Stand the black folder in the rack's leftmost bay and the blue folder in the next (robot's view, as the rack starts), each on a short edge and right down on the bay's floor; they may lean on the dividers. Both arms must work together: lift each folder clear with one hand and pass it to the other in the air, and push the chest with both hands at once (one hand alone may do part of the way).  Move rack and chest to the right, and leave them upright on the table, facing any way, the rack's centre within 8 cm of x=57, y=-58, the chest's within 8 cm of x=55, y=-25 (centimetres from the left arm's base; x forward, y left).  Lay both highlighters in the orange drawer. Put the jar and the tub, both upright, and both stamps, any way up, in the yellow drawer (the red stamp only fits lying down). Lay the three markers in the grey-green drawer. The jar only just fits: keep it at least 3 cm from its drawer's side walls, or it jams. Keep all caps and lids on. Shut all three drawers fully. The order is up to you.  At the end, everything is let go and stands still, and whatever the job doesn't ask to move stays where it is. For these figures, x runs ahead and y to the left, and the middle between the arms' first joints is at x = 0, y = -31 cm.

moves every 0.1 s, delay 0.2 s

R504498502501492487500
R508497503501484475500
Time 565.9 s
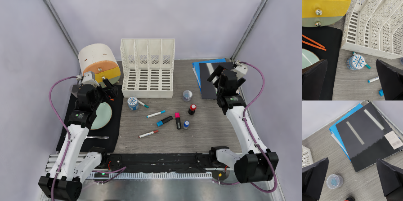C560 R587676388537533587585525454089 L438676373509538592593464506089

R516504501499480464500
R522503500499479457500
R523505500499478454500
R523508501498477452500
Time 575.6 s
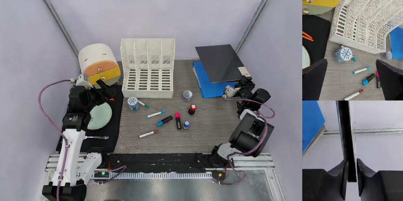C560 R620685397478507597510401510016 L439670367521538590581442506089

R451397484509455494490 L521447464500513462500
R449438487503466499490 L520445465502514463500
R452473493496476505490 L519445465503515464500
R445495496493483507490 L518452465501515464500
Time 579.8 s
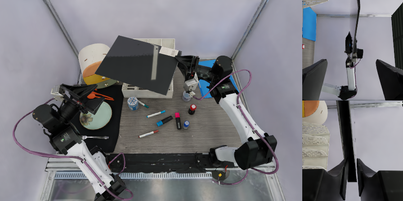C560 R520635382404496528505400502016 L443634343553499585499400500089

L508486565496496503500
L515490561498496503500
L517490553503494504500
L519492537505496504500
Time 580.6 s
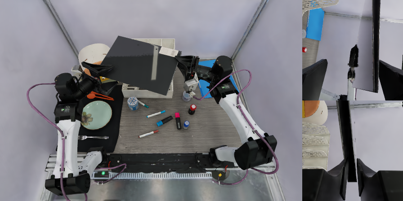C560 R520635381404496527505400502016 L455638368558513580503401514083

L499483502507498501460
L500484501506499501460
L500488501504499501469
R501497501 L500493501502499501489
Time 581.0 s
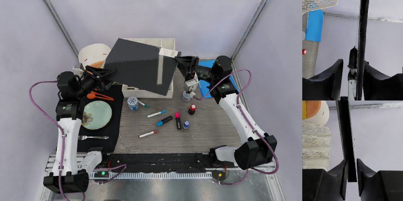C560 R520635381404497527504400504017 L456637370558511581504401511021

R501496502503502500490 L500501501500500501493
R501497502503502500490 L500502501500500501493
R501497502503502500490 L500502501500500501493
R501497502503502500490 L500502501
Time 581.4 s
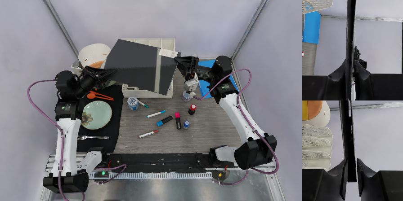C560 R520636381404497526505400506017 L456634370557509582504400508008

R501497502503502500490 L500502501
R501497501
R501497501 L499502500
R501497501 L499502500
R501498501 L500502500
R501498500 L500502500
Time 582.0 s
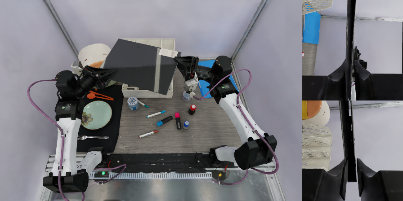C560 R520636381404497527505400505017 L456634370557509582504400508008

R501498500 L500502500
R501498500 L500503500
R501498500 L500502500
R501498500 L500503500
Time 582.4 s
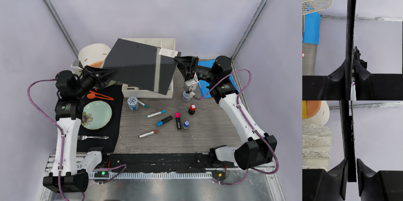C560 R520635381404497527504400504017 L456634370557508582504400507008

L500503500
L500503500
L500503500
R501498499500500500540 L500503499
R501498499500500500540 L500502500
R500499499500500500539 L500502500
R498505498496498499506 L500497500
R498506498495498499500 L500495499
R499506499495498499500 L500495499
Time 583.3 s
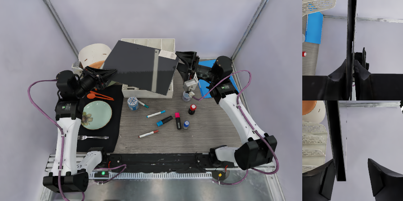C560 R520634382404495529505400499058 L456635370557511582505401510008

R499506498495498499500 L500495499
R499506498495498499500 L500495499
R513503488496495501500 L501495499
R527499477497492502500 L501495499
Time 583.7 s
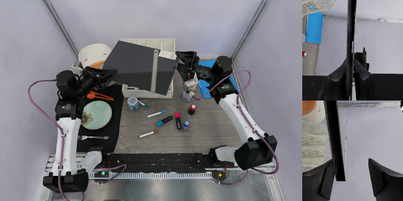C560 R520634382404495529505400500059 L456636370557511582505401510008

R547505488493502505500 L495503503503495512493
R559514503490513507500 L488511508504489526493
R549538524479520511488 L486508507509485538493
R536567540466522514488 L487494502514485543493
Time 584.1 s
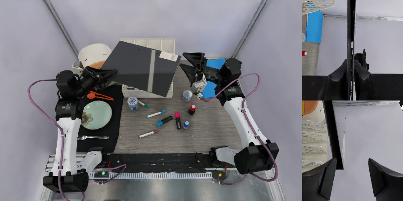C560 R530632379405493531507400501059 L455637370556513582509401509008

R526585550458525518482 L488480497519486545493
R526588552456529519490 L486472497522485545493
R525579550457531519483 L484465500525484544493
R524570547460531519489 L483460503527482543493
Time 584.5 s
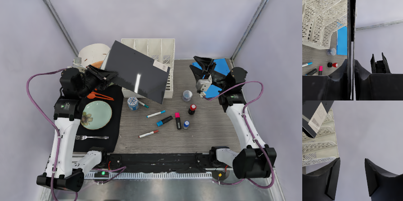C560 R542645386415492553521404520042 L455639370541524588548412502008

R522572545460531520483 L485467503525483541493
R523581544459532520490 L487474502522483540493
R523586541458532519483 L486471499522484535493
R523587539459532519489 L484464497523484530493
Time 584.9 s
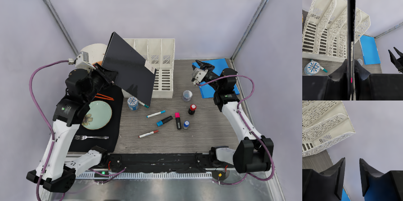C560 R549660399435500576545419538023 L456636369526521594581443490008

R526582536461533518487 L484463499523484526493
R527574535463534518494 L485465499522485523493
R528570533464535518492 L490469501522489518493
R528571531464535518500 L495471503522493513493
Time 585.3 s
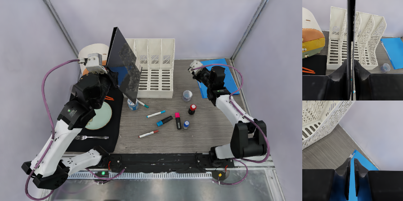C560 R556682411459522589569444546004 L457634368514512598597478489008

R524574528464534518500 L495477506521495507493
R522577524463533518500 L496481507521497502493
R519574523464531518500 L497486510520497499493
R517571522466530517500 L499490511520498497493
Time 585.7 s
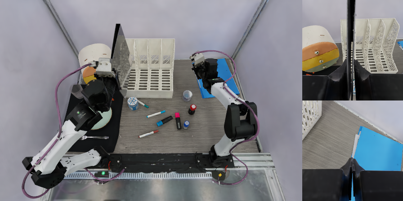C560 R563698423483545588589468534000 L457635370509502600600501491008

R516564519469527516500 L500492515520499495493
R515560514471524515500 L501495516519500494493
R511553508475519512500 L500492514520501492493
R507547506478515510500 L501489513521502490493
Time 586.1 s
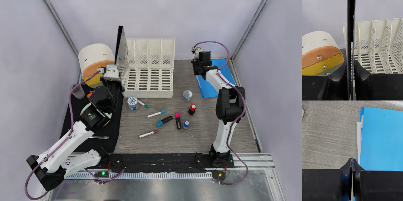C560 R567713434496565576598488515000 L457643374507493600599509494008

R503536505484510507500 L502490512521504489493
R502527507490507505500 L503491511520504489493
R503522501493505503500 L501495511518503489493
R503519497494504503500 L500499511517502489493
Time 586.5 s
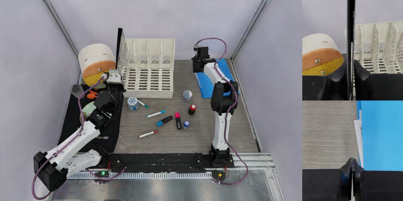C560 R568721440499575567600497504000 L456650380505484599600509496008

R503518495494503502500 L500503509513502491493
R503518496495502502500 L502506507509502493493
R503518497495502502500 L504506503505503495493
R503519497495502502500 L507506503502504497493
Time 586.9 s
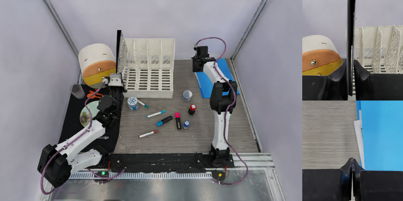C560 R568721441500576566600499502000 L455656384503474597600505499008

R503518497495502501500 L507506502500504497493
R503513497497501501500 L508506503499505498493
R501504498 L508506502499505498493
R500498500 L508506502499505498493
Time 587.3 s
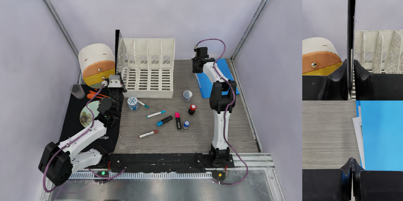C560 R569726440501578563600499500000 L455656384501470595600503500008

R498497500 L507506502498504498493
R498497500 L506506502498504498493
R498497500 L505506502498503498493
R498497500 L504506501498502498493
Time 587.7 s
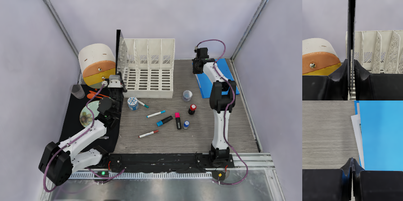C560 R569727440501579562600500499000 L455656384503470595600503498008

R498498500 L503506501
R498498500 L502506501
R499498500 L500505501
R499497500 L500505501
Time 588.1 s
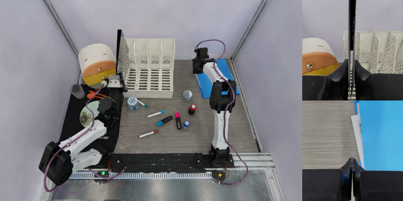C560 R569727440501579562600500499000 L456656384504469595600501496008

R499496500 L500505501
R499495500 L500505501
R499495500 L500505501
R499495500 L500505501
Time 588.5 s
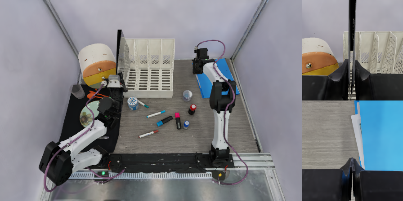C560 R569727440501579562600500499000 L456656384504469595600500496008

R499495500 L500505501
R499495500 L500505501
R499496500 L500504501
R499498500 L500504501
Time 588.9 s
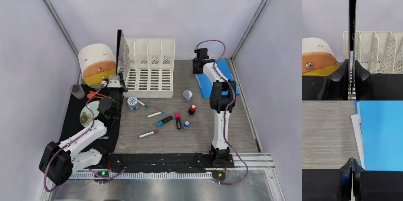C560 R569727440501578562600500499000 L456656384504469595600500496008

L500503501
L500503501
L500503501
L500503501
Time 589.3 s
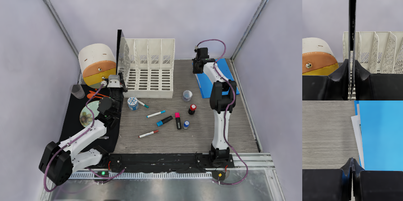C560 R569726440501578563600500499000 L456656384504469595600500496008

L499503500
L499502500
L499502500
L500503501
L500503500
L500503500
hold
L500503501
L501483501503501502493
L502464502507501503493
L500465505510500502493
L498468507513499500493
L496481503513499499493
L496493501512500498493
L496493497510501499493
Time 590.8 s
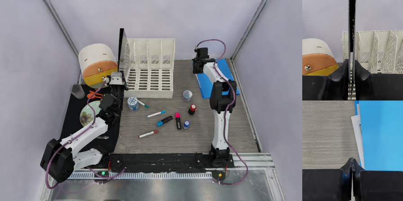C560 R569726440501578563600500499000 L458655387505471595600503496008

L497492496508501499493
L498491498506501500493
L499491498505501501493
L498491498505501501493
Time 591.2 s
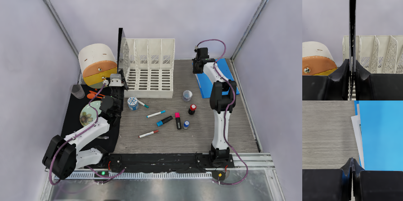C560 R569726440501578563600500499000 L457655387503465594600500496008

L498491498505501501493
L498492498504501501493
L498493498503500501493
L498493498
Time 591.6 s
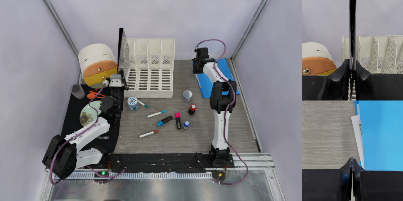C560 R569726440501578563600500499000 L457655387505464593600501495008

L498493498
L497493498
L497493498
L497493498
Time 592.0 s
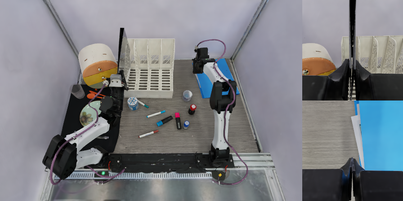C560 R569726440501578563600500499000 L458655387506464593600502494008

L497494498
L497494498
L498494498
L498494498
L498485498501499500493
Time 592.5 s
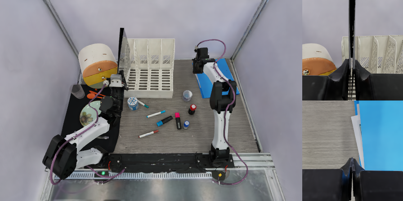C560 R569726440501578563600500499000 L457655387506464593600503495008

L498477498499499500493
L498460498504500498493
L498443498510502494493
L496447500513501492493
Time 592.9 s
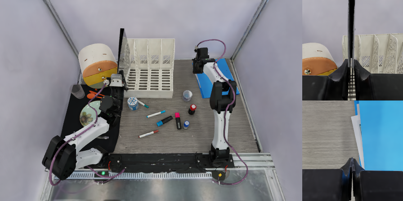C560 R569726440501578563600500499000 L457656388506467594600505495008

L494455500514500492493
L498470504512501493493
L501479508510501494493
L502476504510502494493
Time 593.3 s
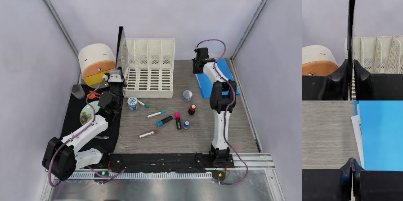C560 R569726440501578563600500499000 L456652390504467594600505497008

L501469499512502493493
L501461494514503492493
L501461493514503492493
L501462494513503492493
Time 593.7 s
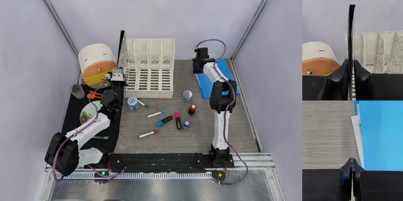C560 R569726440501578563600500499000 L456656393503470595600507499008

L501463494513503493493
L501465494512503493493
L501468495511502494493
L500477495508502495493
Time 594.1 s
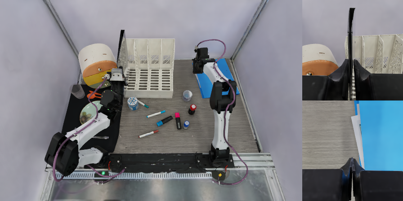C560 R569726440501578563600500499000 L456653392504466594600505498008

L500487497505501497493
L500496499
hold
L500503501
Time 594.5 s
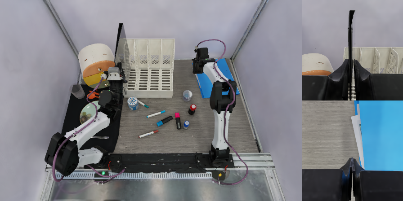C560 R569726440501578563600500499000 L456646391503458591600500497008

L500503501
L500503501
L500503501
L500503501
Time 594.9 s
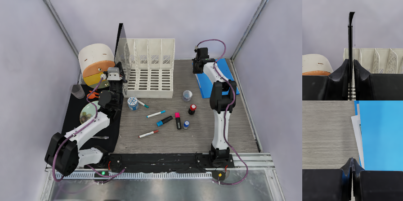C560 R569726440501578563600500499000 L456645391503457590600500496008

L500503501
L500503501
L500503500
L500503500
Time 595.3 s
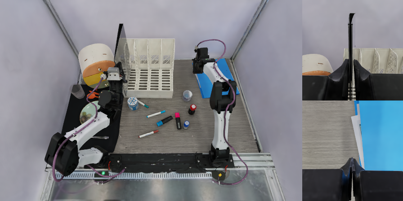C560 R569726440501578563600500499000 L456645391503457590600500496008

L500503500
L500502500
hold
hold
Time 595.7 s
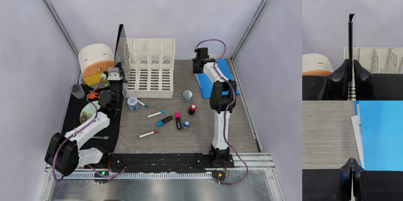C560 R569726440501578563600500499000 L456646391503458591600500497008

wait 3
L501493502503502498493
L502486504506504496493
L502487510506504496493
L503488514506503496493
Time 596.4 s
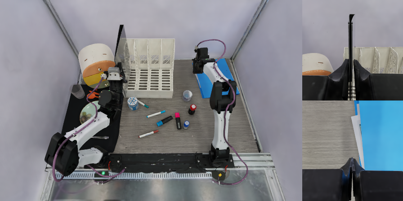C560 R569726440501578563600500499000 L456646392504458591600500496008

L504492519505502498493
L504496521504502498493
L502499525503501499493
L500500527502500499493
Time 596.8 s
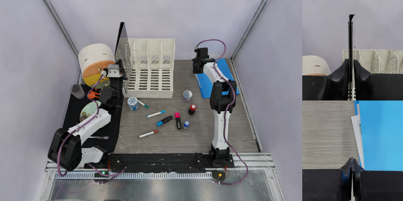C560 R569726440501578563600500499000 L457646397505457590600499495008

L498500527502499499493
L498500526502499499493
L500501522502499499493
L502502519501500499493
